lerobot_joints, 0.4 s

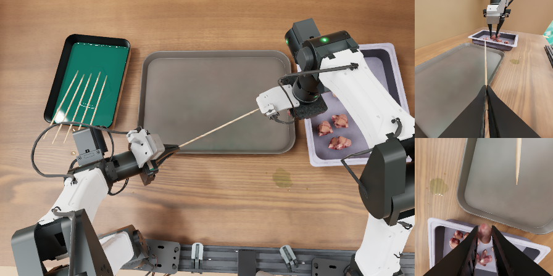R joints 23 120 101 -73 -5 -93, 361 -84 100, -7 7 -100, 90 43 -3, 23. L joints 25 76 21 -15 68 67, 238 187 100, 49 -80 -35, -84 -54 4, 3. Camera 32 53 880, 29 7 -95, 11 -99 -4
{"right_j1.pos": 22.8, "right_j2.pos": 120.3, "right_j3.pos": 100.9, "right_j4.pos": -72.7, "right_j5.pos": -4.6, "right_j6.pos": -93.1, "right_grip.pos": 24, "left_j1.pos": 24.5, "left_j2.pos": 76.4, "left_j3.pos": 20.8, "left_j4.pos": -15.3, "left_j5.pos": 67.6, "left_j6.pos": 67.1, "left_grip.pos": 3}

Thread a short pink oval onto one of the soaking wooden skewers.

{"right_j1.pos": 26.7, "right_j2.pos": 119.4, "right_j3.pos": 102.7, "right_j4.pos": -72.8, "right_j5.pos": -5.8, "right_j6.pos": -90.4, "right_grip.pos": 13, "left_j1.pos": 21.5, "left_j2.pos": 78.5, "left_j3.pos": 22.4, "left_j4.pos": -17.4, "left_j5.pos": 69.3, "left_j6.pos": 72.2, "left_grip.pos": 0}
